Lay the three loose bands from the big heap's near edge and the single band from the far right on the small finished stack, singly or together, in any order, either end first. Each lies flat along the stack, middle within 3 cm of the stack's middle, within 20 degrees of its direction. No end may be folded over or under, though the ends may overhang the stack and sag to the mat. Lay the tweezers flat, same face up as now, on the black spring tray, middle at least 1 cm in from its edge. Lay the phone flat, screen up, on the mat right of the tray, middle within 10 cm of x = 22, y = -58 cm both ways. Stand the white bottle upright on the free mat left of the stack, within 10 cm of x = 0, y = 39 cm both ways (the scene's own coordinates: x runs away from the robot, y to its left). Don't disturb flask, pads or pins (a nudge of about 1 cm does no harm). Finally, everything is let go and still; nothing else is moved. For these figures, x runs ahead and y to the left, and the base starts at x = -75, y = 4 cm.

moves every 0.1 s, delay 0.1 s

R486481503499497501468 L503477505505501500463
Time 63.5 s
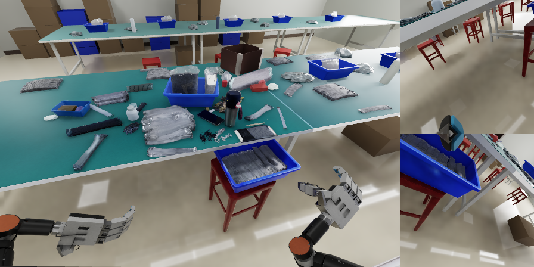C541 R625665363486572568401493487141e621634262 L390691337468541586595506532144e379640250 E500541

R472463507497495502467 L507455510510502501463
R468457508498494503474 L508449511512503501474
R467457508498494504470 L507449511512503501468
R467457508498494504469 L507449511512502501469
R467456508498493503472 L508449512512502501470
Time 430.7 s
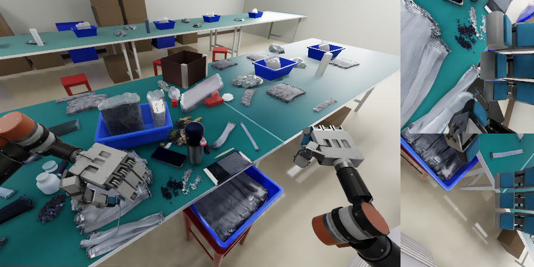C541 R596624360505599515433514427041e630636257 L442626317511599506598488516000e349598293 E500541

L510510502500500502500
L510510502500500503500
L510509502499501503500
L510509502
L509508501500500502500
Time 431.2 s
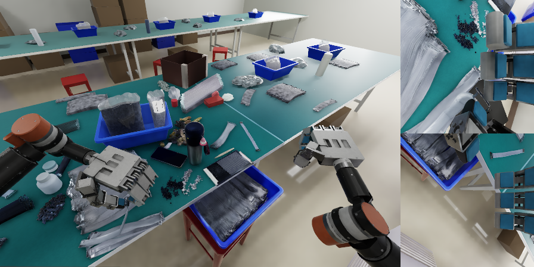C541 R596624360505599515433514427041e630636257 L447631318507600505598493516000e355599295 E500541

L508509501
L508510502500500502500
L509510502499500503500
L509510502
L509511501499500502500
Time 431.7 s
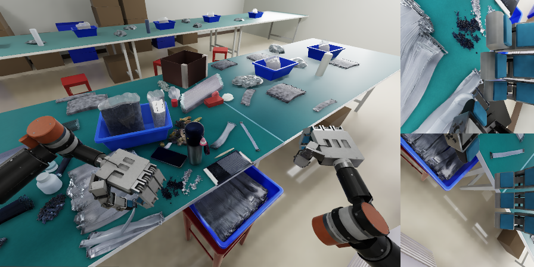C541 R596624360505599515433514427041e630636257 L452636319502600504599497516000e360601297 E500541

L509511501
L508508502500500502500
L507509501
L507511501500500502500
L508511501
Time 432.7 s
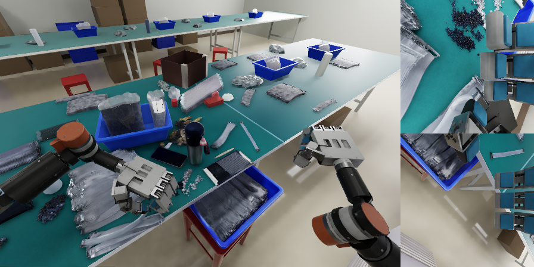C541 R596624360505599515433514427041e630636257 L460647321496600503599503516000e371603300 E500541

L504505500
L504507501
L504507501
L504506501499500501500
L504505501
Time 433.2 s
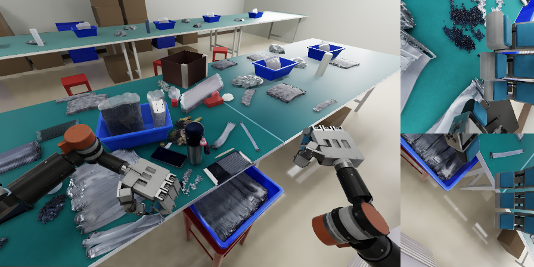C541 R596624360505599515433514427041e630636257 L462651321495600503599505516000e374604300 E500541

L503505501
L503505500
L503504500
L502504500
L502503500
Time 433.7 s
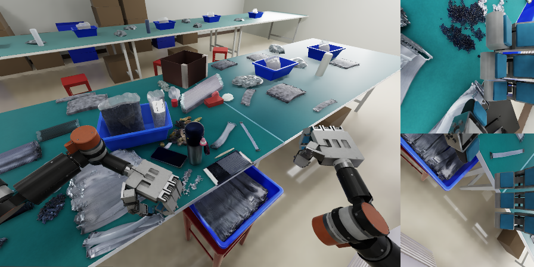C541 R596624360505599515433514427041e630636257 L463653321494600502599505516000e377604300 E500541

L502503500
L502503501
L502502501
L502502500
L501502500
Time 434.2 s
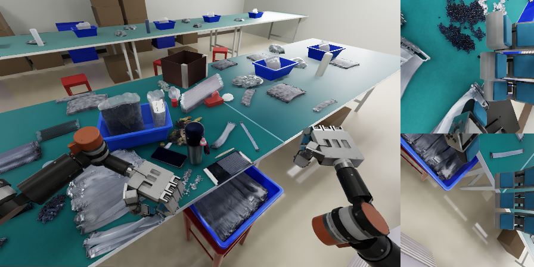C541 R596624360505599515433514427041e630636257 L464655322494600502599505516000e378605300 E500541

L501502500
L501502500
L501502500
L501502501
L502502501500500501500
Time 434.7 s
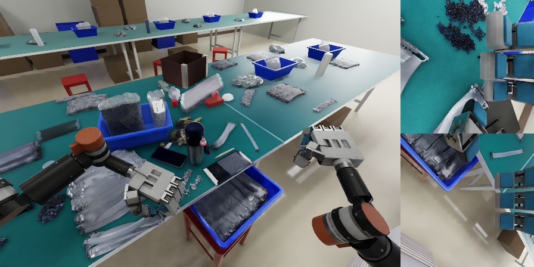C541 R596624360505599515433514427041e630636257 L465656322494600502599505516000e379605300 E500541

L502502500
L501502500
L501503500
L501502500
hold
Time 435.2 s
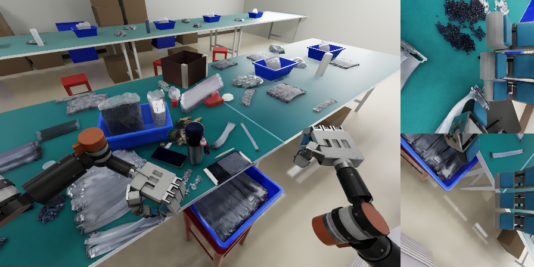C541 R596624360505599515433514427041e630636257 L465657322493600502599506516000e380605300 E500541

hold
hold
hold
L500500500500500500528
L500500500500500500528
L500500500500500500517
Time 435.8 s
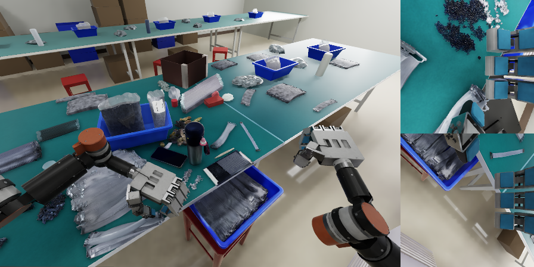C541 R596624360505599515433514427041e630636257 L465657322493600502599506516018e380605300 E500541

hold
hold
hold
hold
L500496500
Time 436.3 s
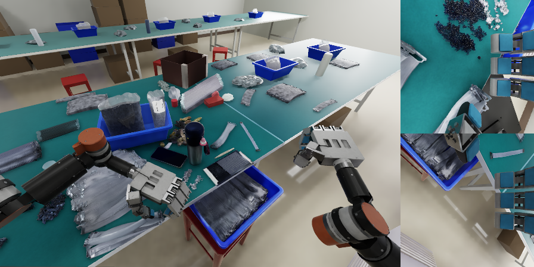C541 R596624360505599515433514427041e630636257 L465657322493600502599506516027e380605300 E500541

L500492500
L500480500500500500526
L500469500500500500526
L499466501501500500536
L499466501501500500526
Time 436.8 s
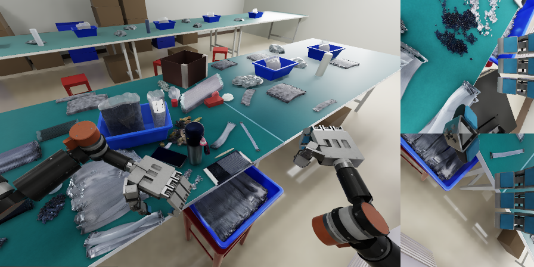C541 R596624360505599515433514427041e630636257 L466646321493600501599506516058e377602302 E500541

L500465501501500500536
L500465501501500500527
L500481501500500500512
L500496501
hold
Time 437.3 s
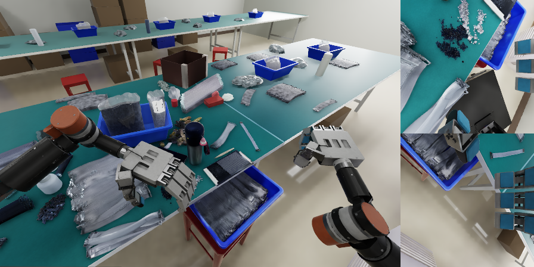C541 R596624360505599515433514427041e630636257 L466632322493600502598506516100e373596304 E500541

hold
L497501502e497500499
L491503506501497499500e490500498
L483505512501494498500e479501494
L472508516500491497500e471500491
L464509521501488496500e462499487
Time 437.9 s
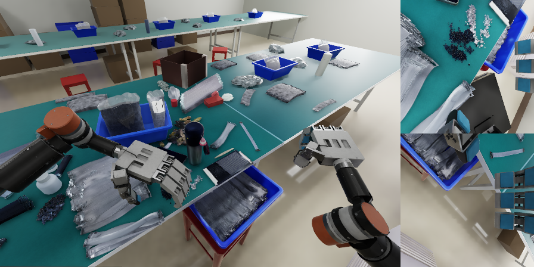C541 R596624360505599515433514427041e630636257 L460633326496600503597503522100e366595302 E500541

L455510524501486497500e457497482
L446510525502483498500e453494477
L438509526503481498500e449490471
L430508525503480499500e449485467
L424507523503478500500e451481462
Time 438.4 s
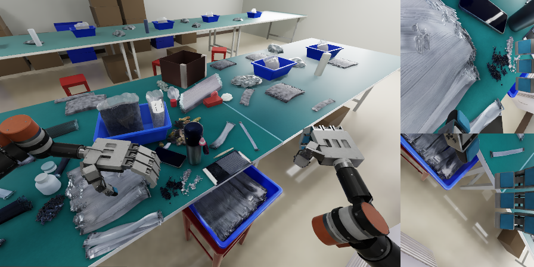C541 R596624360505599515433514427041e630636257 L433637339501600507586496550101e343591290 E500541

L419505520504476502500e454477458
L416501516504476503500e458473455
L414498511504477505500e465469455
L414496507504477506500e471467455
L417493503504478507500e477467456
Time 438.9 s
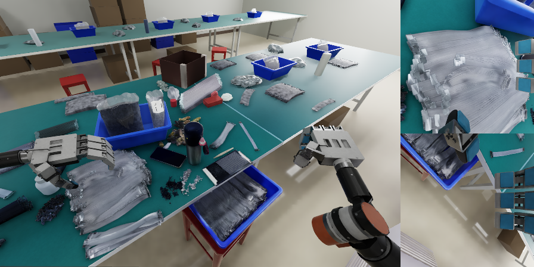C541 R596624360505599515433514427041e630636257 L389637349491598515557493582101e321578268 E500541

L422491498504479507500e484467459
L429490495503482507500e489469464
L439490493502484507500e493473469
L450490493502487507500e496478475
L464492493501491505500e498484482
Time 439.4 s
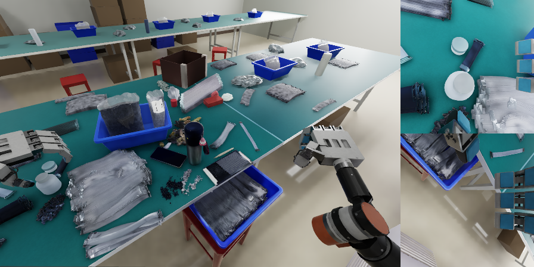C541 R596624360505599515433514427041e630636257 L351632347473595515527493596102e314562249 E500541

L479495496501495502500e499491490
L492499498e500496497
hold
hold
hold
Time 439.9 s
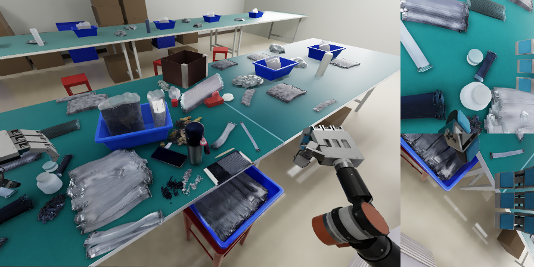C541 R596624360505599515433514427041e630636257 L344630346469594514521492597102e313559245 E500541

hold
L500513501e500506505
L498540502e501519515
L496559500e503528521
L498549498e503524517
L500523497e501511507
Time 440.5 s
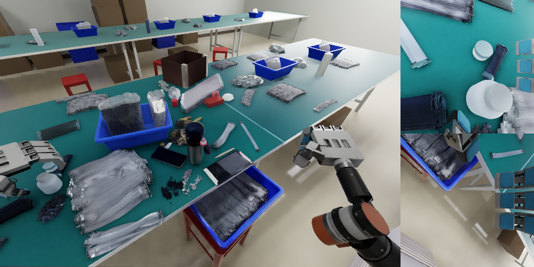C541 R596624360505599515433514427041e630636257 L342646347468594515521492597102e314565250 E500541

L500505499
hold
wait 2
L501504503500500500481
L502507505500500500481
L503504505500500500488
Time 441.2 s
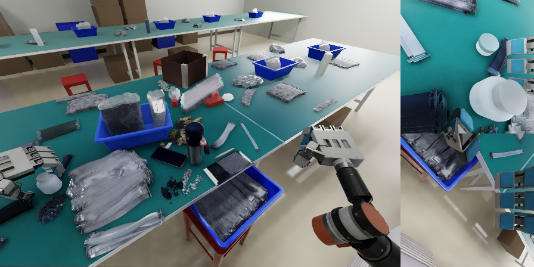C541 R596624360505599515433514427041e630636257 L343650347469594514521492597079e314568252 E500541

L503501506500500500484
L501500504500500500484
L500500501500500500486
hold
hold
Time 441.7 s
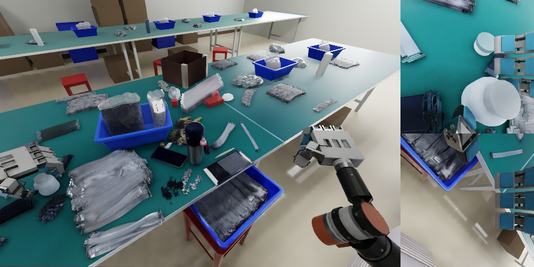C541 R596624360505599515433514427041e630636257 L343651349469594514521492597048e315570254 E500541

hold
L500495500
L500490500
L500479500
L500469500
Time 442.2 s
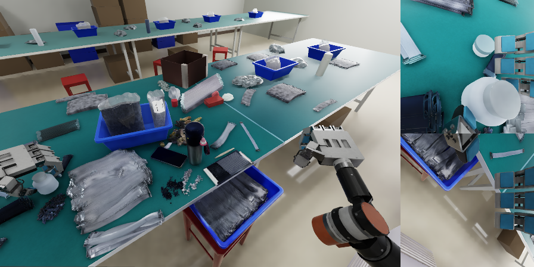C541 R596624360505599515433514427041e630636257 L344648348469594514521493598048e314568252 E500541

L499460501
L499454501
L499472502
L499493502
hold
